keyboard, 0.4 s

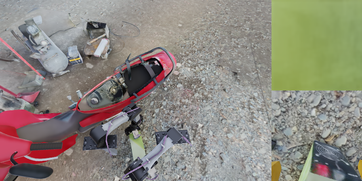R 74 1249 27, 11 98 -16, -83 0 -56, 93. L -71 1334 322, -15 95 -26, -86 -26 -44, 93. Camera 1467, -2 85 52, 100 3 0

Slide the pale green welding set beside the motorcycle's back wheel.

L> d17 r2 s2 k1 l3
